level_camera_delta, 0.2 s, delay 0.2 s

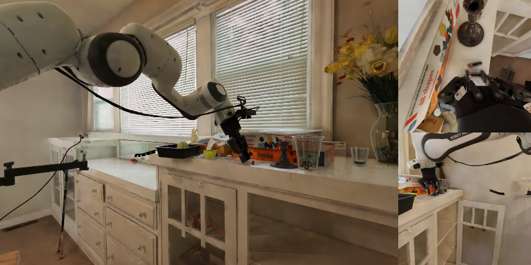R 181 133 763, 38 90 -20, -51 2 -86, 42. Camera 152, 0 4 100, 100 1 0

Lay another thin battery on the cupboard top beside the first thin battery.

R500500500500500500534
